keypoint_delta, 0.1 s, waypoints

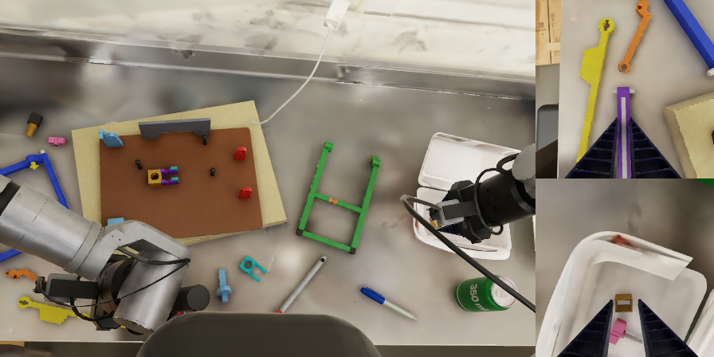R 493 860 217, -26 96 -5, -20 0 98, 33. L -195 865 60, -51 86 2, 3 0 100, 15. Camera 878, 13 94 32, 99 -14 0

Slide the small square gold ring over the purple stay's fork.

R502499499504501496502501505 L500500499501500487501500516
